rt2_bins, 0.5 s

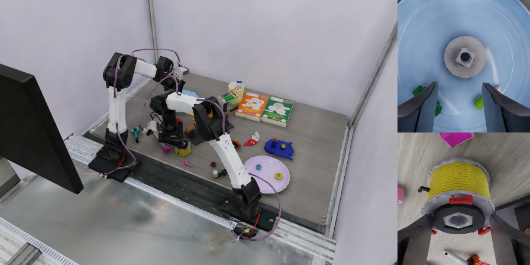R 172 86 61, 2 -1 -100, 88 47 1, 56. L 464 263 72, 63 -32 -71, -45 -89 0, 39. Camera -623 -412 1006, 65 33 -69, 45 -89 0

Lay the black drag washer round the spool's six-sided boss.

0 130 110 165 128 129 108 97 129 126 127 131 126 115 142
